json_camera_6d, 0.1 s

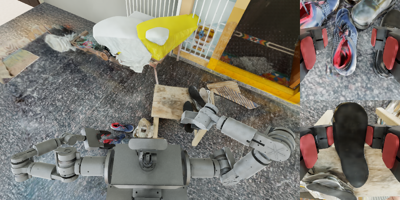R 282 184 1157, 0 32 95, -98 -17 6, 70. L -362 370 1485, 52 25 82, 38 79 -49, 106. Camera 1586, 2 -53 -85
{"right": {"position": [0.282, 0.184, 1.157], "rotation": [-0.181, 0.932, -0.313, -0.984, -0.171, 0.058], "gripper": 0.070}, "left": {"position": [-0.362, 0.370, 1.485], "rotation": [0.767, -0.562, -0.309, 0.381, 0.787, -0.485], "gripper": 0.106}}

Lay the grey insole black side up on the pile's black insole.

{"right": {"position": [0.282, 0.184, 1.157], "rotation": [-0.181, 0.932, -0.313, -0.984, -0.171, 0.058], "gripper": 0.059}, "left": {"position": [-0.362, 0.370, 1.485], "rotation": [0.767, -0.562, -0.309, 0.381, 0.787, -0.485], "gripper": 0.106}}
